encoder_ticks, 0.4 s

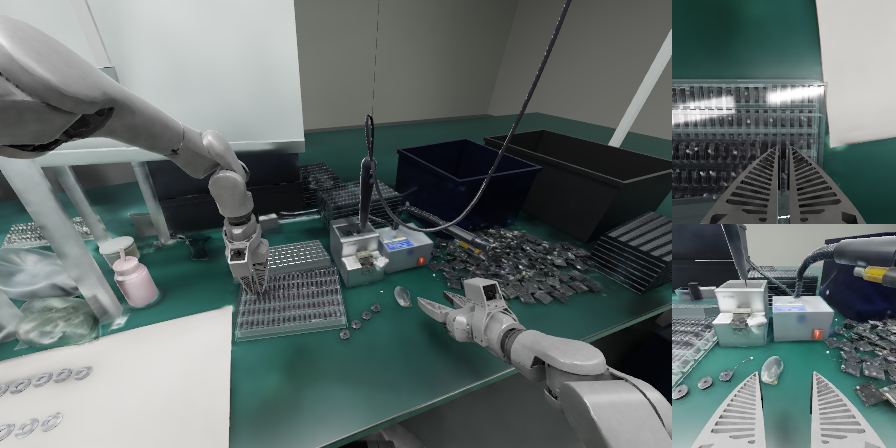R joints -100 -10 10 -136 3 -46 20, 368 -230 91, 84 22 -50, 26 -97 0, 66. L joints -41 24 153 -68 7 -44 -29, 418 246 75, 5 1 -100, -15 99 0, 11. Base. Camera -114 24 640, 84 0 -55, 0 -100 0
915,1935,2161,502,2087,1529,2280,66,1587,2318,3789,1271,2124,1548,1722,11,0,0,2048

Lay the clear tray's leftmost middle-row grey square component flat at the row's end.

915,1935,2161,502,2087,1529,2280,68,1590,2319,3788,1274,2126,1552,1720,11,0,0,2048
